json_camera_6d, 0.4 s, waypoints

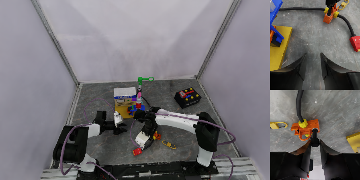R 107 267 839, 0 67 75, -84 -41 37, 22. L -66 261 879, 94 7 35, 19 73 -66, 36. Camera 893, -2 -66 -76
{"right": {"position": [0.107, 0.267, 0.839], "rotation": [-0.547, 0.625, -0.557, -0.837, -0.406, 0.367], "gripper": 0.022}, "left": {"position": [-0.066, 0.261, 0.879], "rotation": [0.296, -0.682, -0.669, 0.191, 0.728, -0.658], "gripper": 0.036}}

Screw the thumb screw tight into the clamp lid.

{"right": {"position": [0.107, 0.265, 0.845], "rotation": [-0.953, 0.233, -0.193, -0.302, -0.707, 0.639], "gripper": 0.000}, "left": {"position": [-0.066, 0.260, 0.879], "rotation": [0.294, -0.681, -0.670, 0.190, 0.729, -0.657], "gripper": 0.036}}
